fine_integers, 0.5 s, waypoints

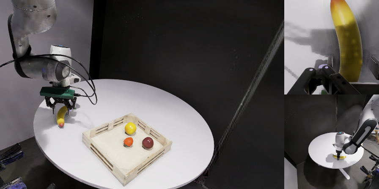R 534 219 20, 0 0 -100, -68 73 0, 61. Camera 106 -480 578, 77 46 -44, 58 -79 20
53390,21893,2035,11485,-29218,50,6149

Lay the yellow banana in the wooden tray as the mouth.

53381,21889,2103,11466,-29174,-64,0
